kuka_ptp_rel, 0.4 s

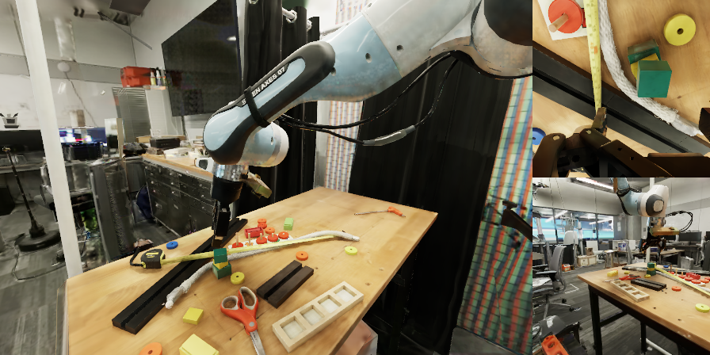R joints 0 24 10 -101 11 134 -59, 680 147 106, 14 21 -97, -88 48 -2, 82. Camera 212 400 395, 71 -66 -24, -69 -72 -3

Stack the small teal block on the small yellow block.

PTP_REL {A1 0.04, A2 -0.09, A3 -0.06, A4 0.03, A5 0.14, A6 -0.01, A7 -0.06}
GRIP(82.0)
